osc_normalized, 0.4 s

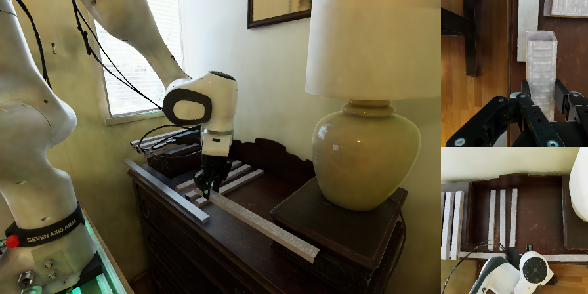R 368 -127 105, -2 15 -99, 100 4 -1, 32. Camera 5 -563 463, 64 69 -35, 73 -68 -1

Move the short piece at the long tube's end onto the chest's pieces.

[0.044, 0.656, 0.284, -0.003, 0.003, 0.317, 1.00]
